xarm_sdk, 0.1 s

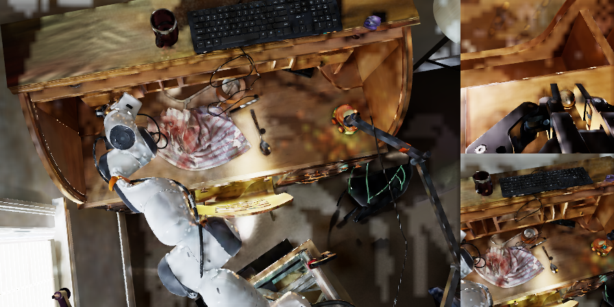R 895 64 195, 67 -2 -74, 27 94 22, 22. Camera 291 -42 1385, 19 -12 -98, -54 -84 0
arm.set_servo_cartesian([894.6, 63.9, 194.9, 163.3, 39.3, 152.9])
arm.set_gripper_position(211)

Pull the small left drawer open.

arm.set_servo_cartesian([885.1, 63.3, 194.8, 163.3, 39.7, 152.4])
arm.set_gripper_position(1)
